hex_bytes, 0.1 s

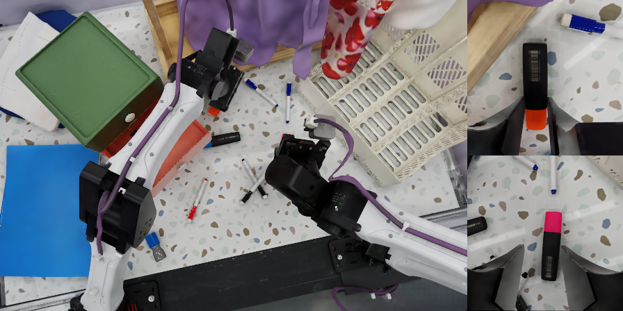R 122 688 141, -5 61 79, 98 18 -9, 46. L -37 735 282, 19 91 36, 88 1 -48, 26. Camera 758, 0 98 18, 100 0 0

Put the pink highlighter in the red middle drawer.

8008008008008008007AC800800800800800800FFF
